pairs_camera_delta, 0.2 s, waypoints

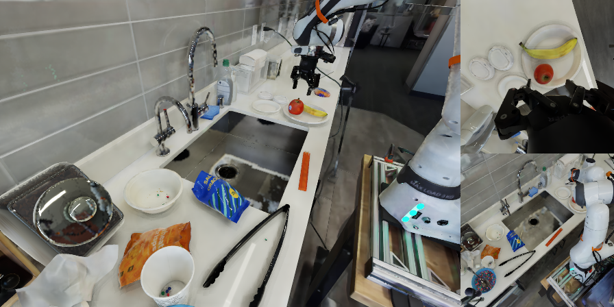R 339 -294 1068, -6 80 60, 53 54 -66, 88. Camera 677, 6 -80 -60

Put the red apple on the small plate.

position x=-7 y=+22 z=+17 rotation rx=+0.1 ry=-0.1 rz=+0.0
